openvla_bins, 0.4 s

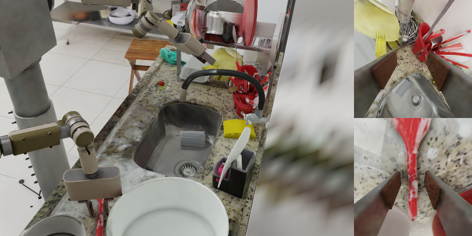R -233 281 1076, 0 78 63, 99 -7 9, 40. L 126 -234 1450, 72 43 54, 48 26 -84, 51. Camera 912, 0 -78 -62

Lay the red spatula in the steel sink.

128 129 127 127 128 128 0 128 128 128 128 128 128 153
